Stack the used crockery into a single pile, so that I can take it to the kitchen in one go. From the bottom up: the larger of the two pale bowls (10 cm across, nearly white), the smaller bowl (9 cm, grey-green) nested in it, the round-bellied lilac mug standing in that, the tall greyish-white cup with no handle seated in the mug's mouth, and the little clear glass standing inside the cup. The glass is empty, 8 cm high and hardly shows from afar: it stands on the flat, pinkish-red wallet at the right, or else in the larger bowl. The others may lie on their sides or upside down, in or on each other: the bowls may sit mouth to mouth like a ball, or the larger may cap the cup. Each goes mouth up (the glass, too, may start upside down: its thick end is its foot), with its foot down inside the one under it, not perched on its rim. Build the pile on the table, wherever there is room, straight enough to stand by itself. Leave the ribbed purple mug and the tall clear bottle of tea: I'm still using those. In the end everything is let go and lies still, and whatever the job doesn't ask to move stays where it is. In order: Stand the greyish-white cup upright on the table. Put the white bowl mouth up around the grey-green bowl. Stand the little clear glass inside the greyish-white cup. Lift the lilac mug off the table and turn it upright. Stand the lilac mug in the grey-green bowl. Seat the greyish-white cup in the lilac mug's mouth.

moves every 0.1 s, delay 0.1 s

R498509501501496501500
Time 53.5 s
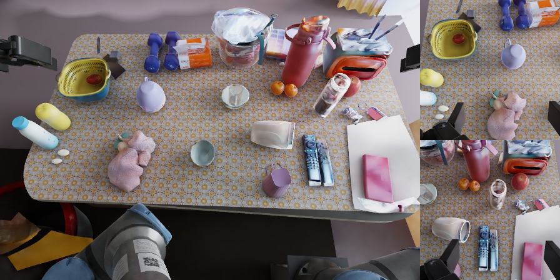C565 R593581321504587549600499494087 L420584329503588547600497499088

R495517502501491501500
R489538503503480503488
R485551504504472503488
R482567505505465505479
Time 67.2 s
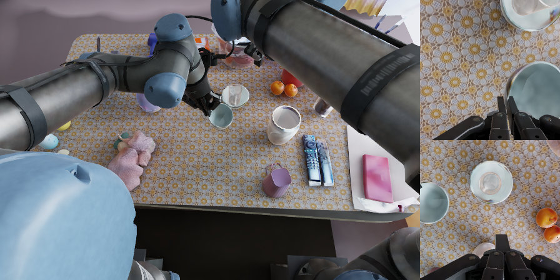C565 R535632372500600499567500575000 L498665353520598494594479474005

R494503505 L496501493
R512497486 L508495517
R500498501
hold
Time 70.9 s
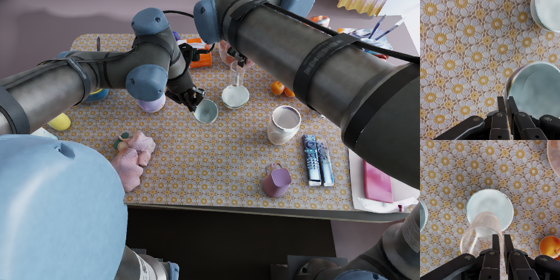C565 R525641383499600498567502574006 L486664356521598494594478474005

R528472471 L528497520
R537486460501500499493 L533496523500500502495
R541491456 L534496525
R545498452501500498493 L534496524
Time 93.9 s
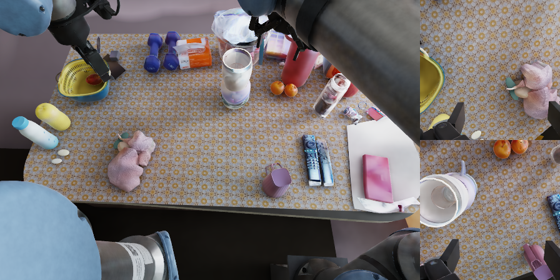C565 R541611360500600500589500454087 L426622358501600500568499427087

hold
hold
hold
hold
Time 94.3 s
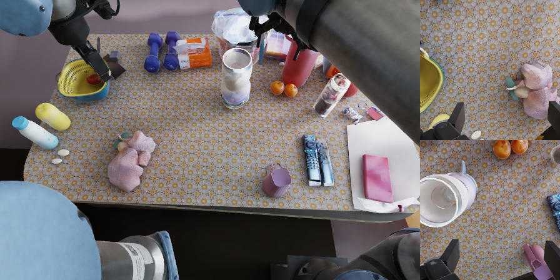C565 R541611360500600500589500454087 L426622358501600500568499427087

hold
hold
hold
hold
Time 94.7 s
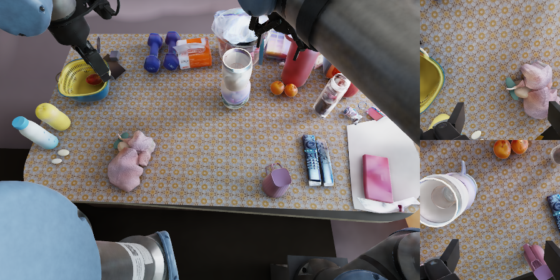C565 R541611360500600500589500454087 L426622358501600500568499427087

done
